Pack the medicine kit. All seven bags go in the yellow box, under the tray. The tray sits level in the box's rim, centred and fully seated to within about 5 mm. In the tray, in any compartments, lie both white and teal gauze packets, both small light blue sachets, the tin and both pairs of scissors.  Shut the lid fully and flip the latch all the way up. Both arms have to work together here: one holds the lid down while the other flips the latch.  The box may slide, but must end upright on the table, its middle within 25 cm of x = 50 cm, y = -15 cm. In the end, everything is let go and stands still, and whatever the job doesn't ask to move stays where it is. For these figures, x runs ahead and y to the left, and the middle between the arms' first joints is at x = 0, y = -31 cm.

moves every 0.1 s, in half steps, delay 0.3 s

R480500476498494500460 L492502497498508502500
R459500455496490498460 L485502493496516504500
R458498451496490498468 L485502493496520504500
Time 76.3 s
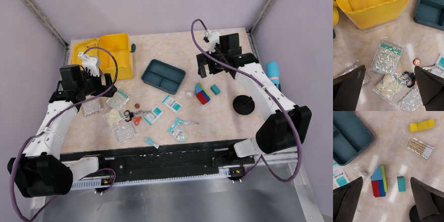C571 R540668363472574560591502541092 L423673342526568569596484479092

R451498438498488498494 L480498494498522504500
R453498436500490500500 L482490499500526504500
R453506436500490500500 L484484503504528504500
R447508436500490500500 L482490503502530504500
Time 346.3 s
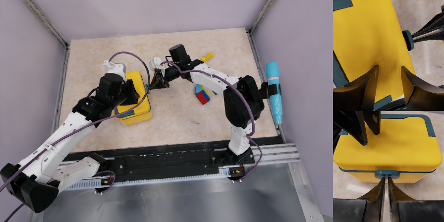C571 R472672339408526470469500595023 L455666327522570568596474495049

R576454528498506496536 L468402467511506493508
R557476514496504496515 L491420481513508493500
R538500501492504493508 L511446493509510493500
R528506504492504493500 L518458503509508493500
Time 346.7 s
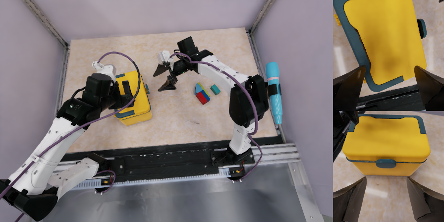C571 R481665344408525471470498595081 L445660321517574565598478499092

R523504510494504494500 L521454510511508491500
R523502512496506496500 L521450514515506491500
R517502511496504496500 L519454514515506491500
R515506511496504496500 L513470509510504495500
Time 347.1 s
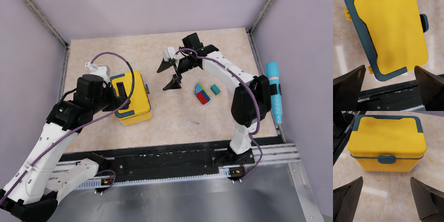C571 R485663343408525471470499595092 L443657317517575564598478499092

R511506509 L510484507506502496500
R504508506 L508488505506502496500
R500512502 L506490504
R498512502 L504492504
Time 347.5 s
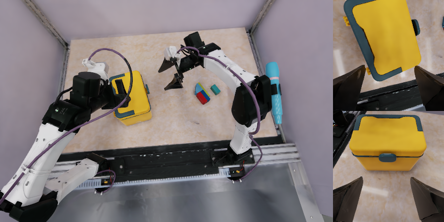C571 R487662344408526472471500596092 L444653319520572567597476496092

R498512502 L502494502
R498512502
R498510502
R498508502
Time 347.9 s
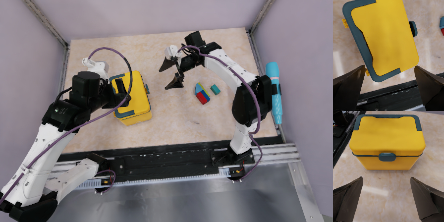C571 R487662344408526472471500596092 L445652319522570568597475495092

R500506502 L500504500
L500504500
L500504500
L500504500
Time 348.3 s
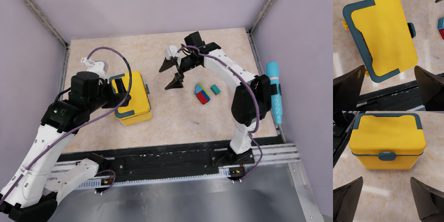C571 R487663344408526472471501596092 L445651319522569569597474495092

L498504500
L498506500
L500504500
L500504500
L498504500
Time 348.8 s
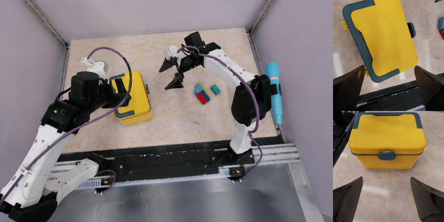C571 R487663345408527472471501596092 L445651319522569569597474495092

L500504500
L500504500
L500504500
L500504500
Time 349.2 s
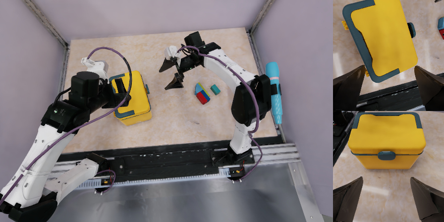C571 R487663345408527472471501596092 L445651319522569569597474495092

L500504500
L500504500
hold
hold
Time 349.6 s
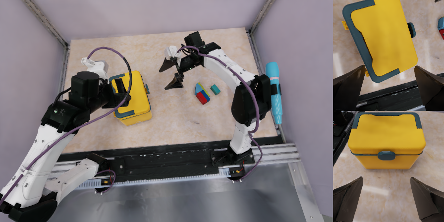C571 R487663345408527472471501596092 L445651319522569569597474495092

hold
hold
hold
hold
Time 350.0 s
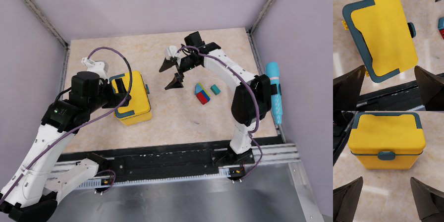C571 R487663345408527472471501596092 L445651319522569569597474495092

done
